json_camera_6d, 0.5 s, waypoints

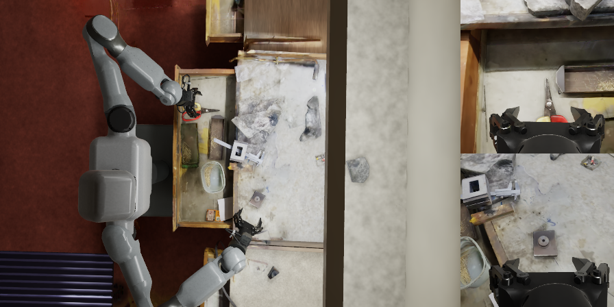R 93 265 1927, 26 -49 83, 87 48 1, 89. L -138 -227 2034, 41 5 91, -8 100 -2, 89. Camera 2004, 2 -1 -100
{"right": {"position": [0.093, 0.265, 1.927], "rotation": [0.411, -0.726, -0.551, 0.875, 0.484, 0.014], "gripper": 0.089}, "left": {"position": [-0.138, -0.227, 2.034], "rotation": [0.910, 0.062, -0.410, -0.079, 0.997, -0.023], "gripper": 0.089}}

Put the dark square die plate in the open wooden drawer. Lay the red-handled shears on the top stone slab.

{"right": {"position": [0.101, 0.253, 1.929], "rotation": [0.396, -0.751, -0.529, 0.888, 0.460, 0.013], "gripper": 0.089}, "left": {"position": [-0.140, -0.221, 2.040], "rotation": [0.918, 0.053, -0.393, -0.065, 0.998, -0.018], "gripper": 0.089}}
